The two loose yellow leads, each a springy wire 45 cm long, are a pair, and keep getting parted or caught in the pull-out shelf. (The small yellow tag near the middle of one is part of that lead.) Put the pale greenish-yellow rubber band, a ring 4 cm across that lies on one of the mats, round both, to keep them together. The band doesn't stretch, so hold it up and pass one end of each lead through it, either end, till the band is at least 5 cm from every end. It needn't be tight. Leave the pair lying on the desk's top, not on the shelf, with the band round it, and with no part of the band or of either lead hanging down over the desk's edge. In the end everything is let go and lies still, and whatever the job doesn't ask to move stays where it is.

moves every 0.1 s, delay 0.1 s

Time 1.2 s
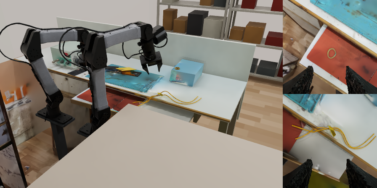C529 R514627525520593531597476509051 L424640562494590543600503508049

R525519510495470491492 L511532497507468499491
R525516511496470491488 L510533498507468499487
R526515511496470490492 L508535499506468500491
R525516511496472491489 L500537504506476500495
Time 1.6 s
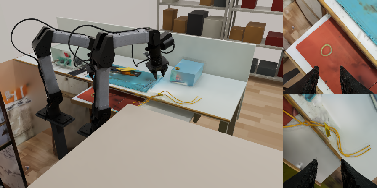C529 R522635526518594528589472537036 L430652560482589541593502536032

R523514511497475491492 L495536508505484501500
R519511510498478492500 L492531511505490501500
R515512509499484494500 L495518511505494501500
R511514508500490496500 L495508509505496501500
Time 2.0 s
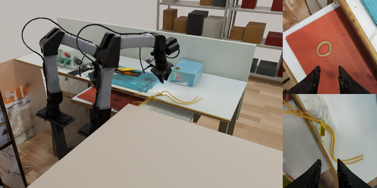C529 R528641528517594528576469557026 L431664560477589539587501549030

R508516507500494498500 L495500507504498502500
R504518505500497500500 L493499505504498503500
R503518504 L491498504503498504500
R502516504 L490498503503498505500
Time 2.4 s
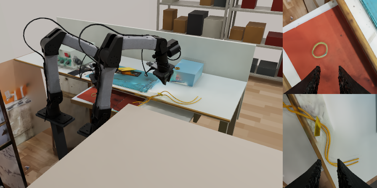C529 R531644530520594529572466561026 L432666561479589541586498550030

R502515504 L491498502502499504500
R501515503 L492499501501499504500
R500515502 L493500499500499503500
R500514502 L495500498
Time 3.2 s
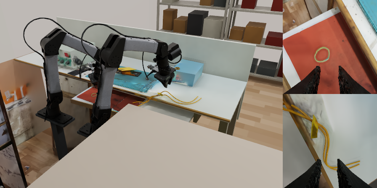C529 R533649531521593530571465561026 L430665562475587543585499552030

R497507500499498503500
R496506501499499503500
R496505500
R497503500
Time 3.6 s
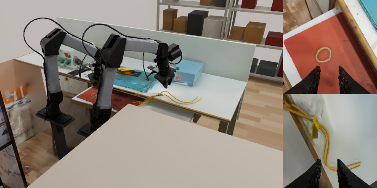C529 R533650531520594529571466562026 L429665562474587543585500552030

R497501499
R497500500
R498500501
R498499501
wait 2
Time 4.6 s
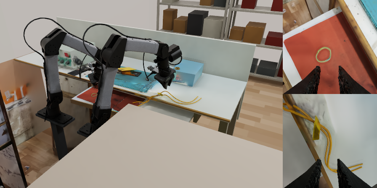C529 R532651531518594529571467562026 L429666562474587542585500552030

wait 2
R505511505 L498509505
R508523509 L495518510
R508524509 L496518510
R507522509 L499520514
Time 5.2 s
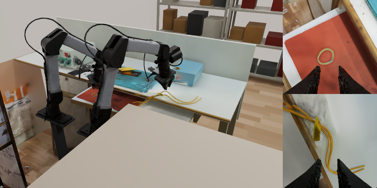C529 R533653531516595528572469562026 L427668562472587541584502554030

R505517508 L503518516501503497500
R504514508502500497500 L503518516501503497500
R503515508 L505517513502503497500
R502515508 L508515509502504497500
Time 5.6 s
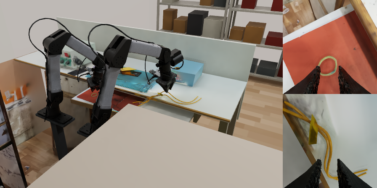C529 R534657532517594528572469562026 L425674565471587540584503555030

R502513508 L509513507502504497500
R501511507 L508509506502503497500
R500510506 L507507506502503497500
R500510506 L507508506502503497500
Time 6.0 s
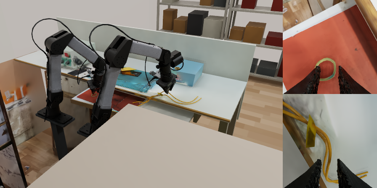C529 R535659533517594529571468562026 L425678566472587540584503554030

R500511505 L506510505501503497500
R500511505 L506510505501502498500
R500511505 L506506505501502498500
R499511505 L506503505502502497500
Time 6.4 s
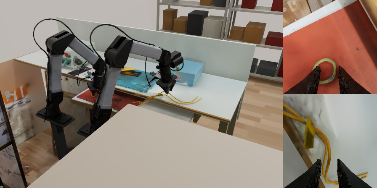C529 R535660534518594529571468562026 L425680566472587541585503553030

R499510505 L506503505501502497500
R499509505 L506503505501502497500
R499508505 L505503504501502498500
R499508504 L504503503
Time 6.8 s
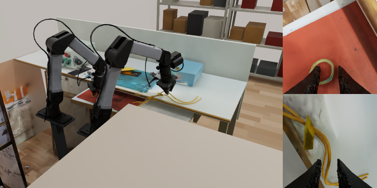C529 R535661534518594529571468562026 L426680567473587541585501553030

R499508504 L503503502
R499506503 L501503501
R501503502 L501502500
R502501501 L501502500
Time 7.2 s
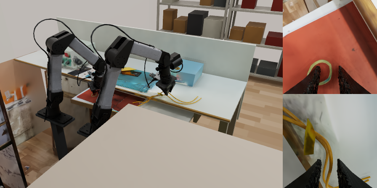C529 R535663535518594529571467562026 L426680567473587542586501552030

L501502499
L500502499
L500502499
L500502499
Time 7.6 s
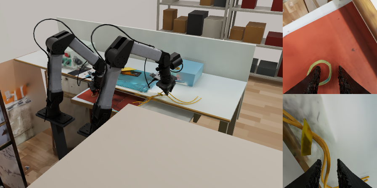C529 R535663535518594530571466562026 L426680567474587542586501551030

L500502499
L500502499
L500502499
L500502499499500499495
L500502499500500499495
L501502499499500499494
L501502498499499499494
L501502498499499499494
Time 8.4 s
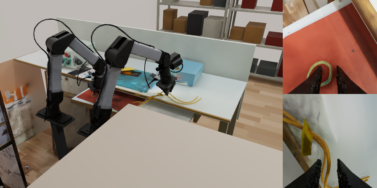C529 R535663535518594530571466562026 L426680568473586543586501551023

L502502498499499498494
L502502498499499498494
L502502498499499498494
L502502497499499498494
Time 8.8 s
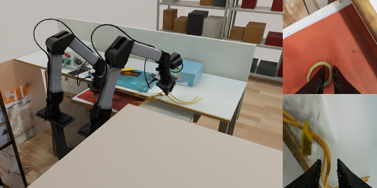C529 R535663535518594530571466562026 L426680568473586543586501551015

L502502497499500498495
L503502497498500498495
L503502497498500498495
L503502497498499498495
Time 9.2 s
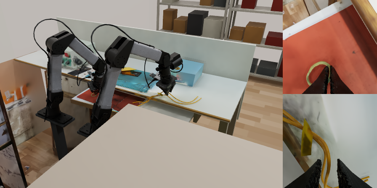C529 R535663535518594530571466562026 L425680568473586544586501551005

L503502497
L503502497
L503502497
R500500500500500500473 L503502498
R500500500500500500473 L503501498499500498507
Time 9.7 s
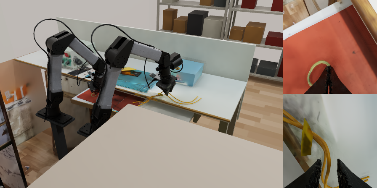C529 R535663535519594530571466562017 L425680568473586544586501551003

R500500500500500500491 L503501498
L503501498
L502501498
L502501498
R502496499500500498497 L502486498
R504492497499500496497 L502471498
R504490497499500495497 L503463499
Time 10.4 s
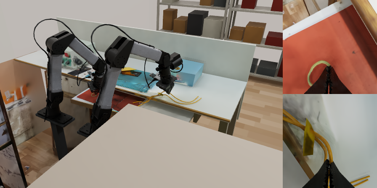C529 R535663535519594529571467562003 L426680568473586543586501551003

R508487495499499494497 L500450503
R511483494500499493497 L496440508503500501500
R517482490500499493497 L493442515505502495500
R524482486501499494497 L489449520505505489500
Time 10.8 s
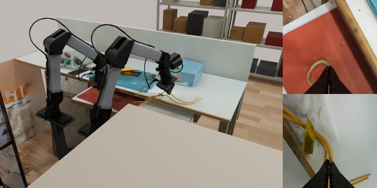C529 R536663534520594527571467563003 L430672568480590539586497551003

R530482484502499494497 L487460525505508485500
R534482483502500495497 L493468529506511483500
R531487485502499497497 L500476531507513481500
R527491487501497498497 L506476534509514479500
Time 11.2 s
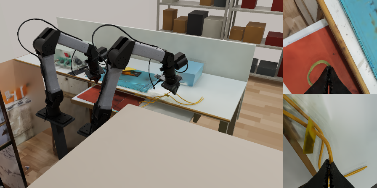C529 R544660529525593527570463561003 L427665574496592538585482550003

R523490488502497499497 L508473536511515477500
R521486489502497500497 L510470538512515476500
R515475494503497502497 L511468538513515475500
R509467498504497504497 L512467538513514475500
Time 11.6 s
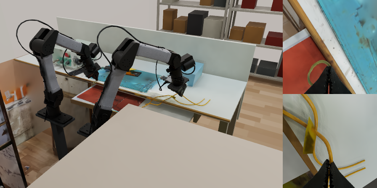C529 R552660524526593525570464562003 L427664584521590538582462544003

R502461500504497507497 L512468537513514475500
R496460500504497509497 L512471537512514475500
R494472499504498508497 L512474537512514476500
R492483498503498505497 L512471539512513475500
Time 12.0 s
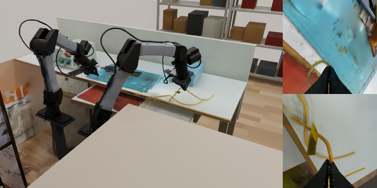C529 R555651524521594526571467562003 L428661593547580537572441537003

R496486500504499502497 L513465541514513475500
R499486501505499500497 L513460544516513474500
R500486502505499500497 L512459543517512474500
R501486502505499499497 L510460540516512475500
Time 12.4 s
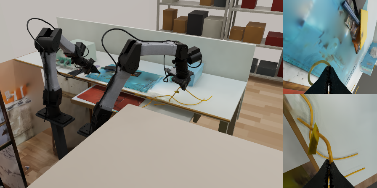C529 R553650523517595526572470563003 L430661602569565533556424532003

R501487502504499499497 L509463531515509482500
R503488502503499498497 L510465528515508482500
R505489503503499497497 L511468525514508482500
R507491503502500496497 L508472523512506485500
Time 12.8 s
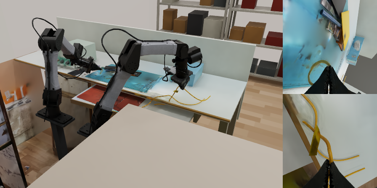C529 R551649523514595527572472563003 L433658609584547529541412524003

R508492503502500495497 L507477518511503491500
R509493503502501495497 L508476513511501495500
R509493502502501495497 L508478511511500498500
R508493502502501495497 L507484509510499499500
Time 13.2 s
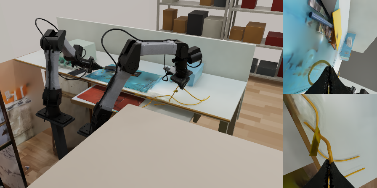C529 R551649523513595528572472564003 L434657611589537527533408520003

R508493502502501496497 L509489507508499500500
R508493503502501496497 L510492504507499500500
R508493503502501496497 L508494504506498501500
R508494502502501496497 L505493506506498501500
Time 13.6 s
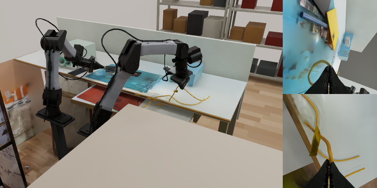C529 R551649523513595528572472564003 L437656611590535527531407518003

R507494502502501496497 L502492508506497501500
R507494502502501496497 L501492508506497502500
R507494502502501496497 L501492508506498502500
R507494502502501496497 L501493507506498502500
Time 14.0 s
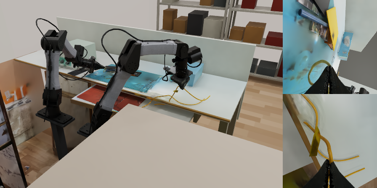C529 R551649523513595528572472563003 L437656611590534527530406518003

R506494502502500497497 L500493507505498502500
R506494502502500497497 L500493507505498502500
R506495502502500497497 L499494505504498502500
R506495502502500497497 L500493504504499501500
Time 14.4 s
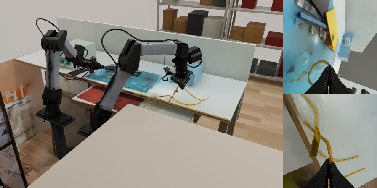C529 R551649523513595528572471563003 L437656612589535529532407516003

R506495502502500497497 L500493503503500500500
R506495502502500497497 L500492502
R505495502501500497497 L500493501
R505495502501500497497 L500493501
R505495502501500497497 L500493501
R505495502501500497497 L500493501
R505495502501500497497 L500493501
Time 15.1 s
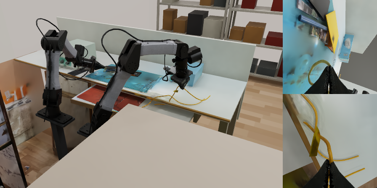C529 R551649523514595528572471563003 L437656613589535530532407516003

R505495502 L500494501
R505495502 L500496500
R505496502
R504496502
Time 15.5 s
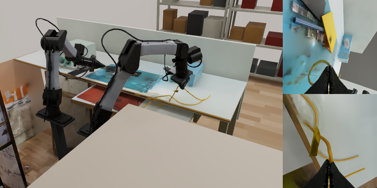C529 R551649523514595528572471563003 L437654613589535530532406514003

R504496502
R504496502
R504496502
R504496501
R504496501
R504496502
R504496501
R504496501
R504504498501501498497
R504513494501502498497
R504521491501503498497
R499526486500503500497
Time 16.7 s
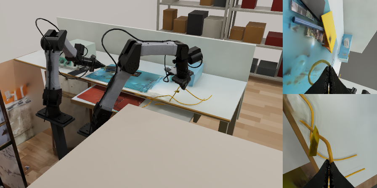C529 R555650523519594530571466562003 L437654613589534530532406513003

R483529481498503505497
R471534480496502509497
R463535476494503512497
R458536472493503514497
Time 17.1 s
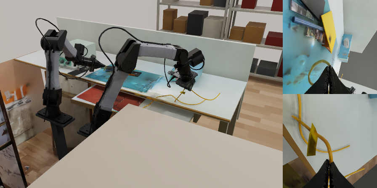C529 R561650520531589534568454557003 L438654613589534530532406513003

R455538470492504516497
R453539471491504517497
R453539473491503518497
R455540478491502518497
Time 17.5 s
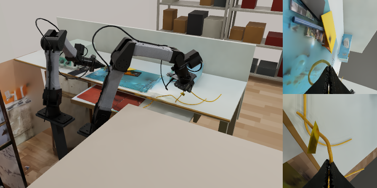C529 R559649515536587535568450553003 L438654613589534530532406513003

R456540478490502519497
R456541478490502519497
R454541477490502520497
R453541475490503520497
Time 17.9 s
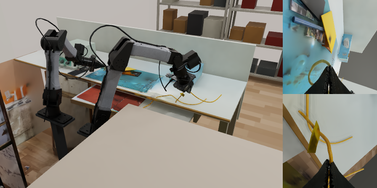C529 R559649513538586535568449552003 L438654613589534530532406513003

R453542475490503520497
R453542477490502520497
R455542479490502521497
R456542482490501521497
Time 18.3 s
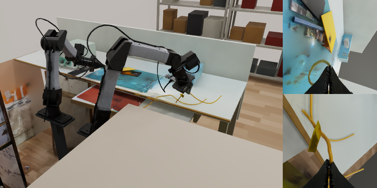C529 R558649511539585534569448551003 L438654613589534530532406513003

R456542483490501521497
R456542483490501521497
R456542483490501521497
R456541484490501521497
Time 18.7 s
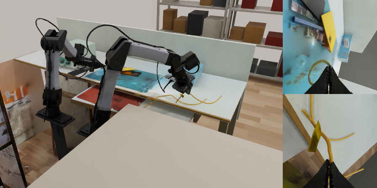C529 R557649510540585534569448550003 L438654613589534530532406513003

R458540486490500521497
R460538488491500521497
R463533491493499520497
R465529492494499519497
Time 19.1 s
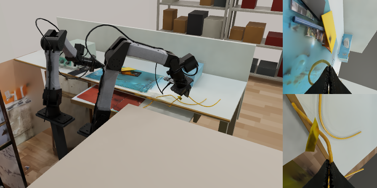C529 R555652508539587530571451551003 L438654613589534530532406514003

R468525493495499518497
R471522494495499516497
R475520495496499514497
R479517496497499512497
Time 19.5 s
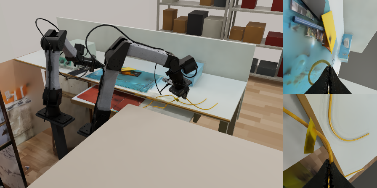C529 R552654506534590529574456552003 L438654613589534530532406514003

R483514497497499510497
R487509498498499507497
R492504499499499504497
R496501501
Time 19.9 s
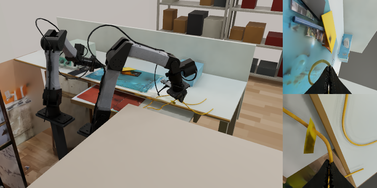C529 R548658505526593526577464552003 L438654613589534530532406514003

hold
hold
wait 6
R505488496
R510477491
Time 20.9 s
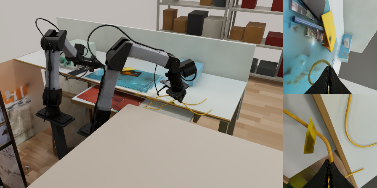C529 R547659505524593526577465553003 L438654613589534530532406514003

R511464492501499501497
R510455495502498501497
R497451504504496506497
R484451514505493510497
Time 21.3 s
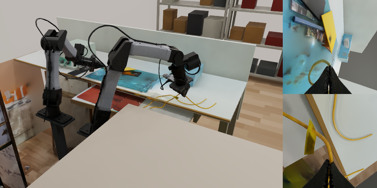C529 R552648505526593527575463555003 L438654613589534530532406514003

R472462522505493512497
R463473527505494512497
R462485526504496511497
R464489528504498508497
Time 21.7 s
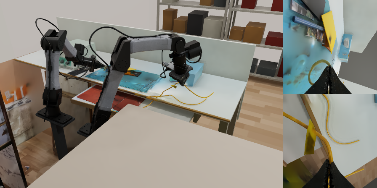C529 R547637511518594531573467559003 L438654613589534530532406514003

R467488528504501504497
R466488531504502503497
R463486532504503501497
R467482532505504498497
